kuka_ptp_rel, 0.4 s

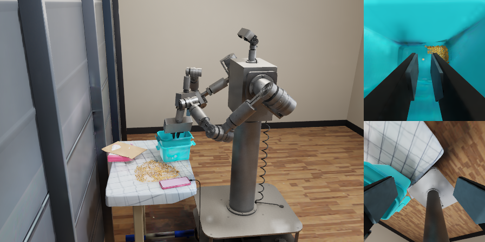R joints 148 -87 44 109 57 -130 -59, 345 -246 204, 8 8 -99, -68 -72 -12, 82. L joints -128 -109 151 -77 -32 79 12, 418 -43 145, 8 -51 -85, -99 -16 0, 16. Camera 553 1716 885, -9 -93 -34, -100 10 0

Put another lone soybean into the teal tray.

L: PTP_REL {A1 2.87, A2 10.64, A3 -5.16, A4 -20.63, A5 -4.08, A6 4.27, A7 -1.37}
L: GRIP(14.7)
